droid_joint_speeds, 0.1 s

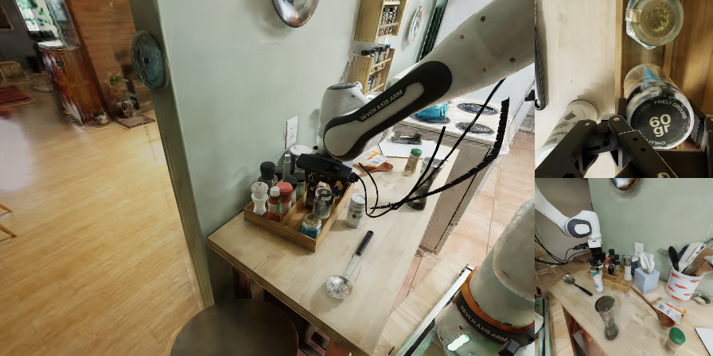R joints 3 -8 3 -145 1 139 73, 446 45 114, 0 0 -100, 93 36 0, 55. Camera 37 566 629, 66 -49 -57, -59 -81 0

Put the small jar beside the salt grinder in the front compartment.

[0.00, 0.14, 0.01, -0.05, -0.01, 0.20, 0.01, 0.83]
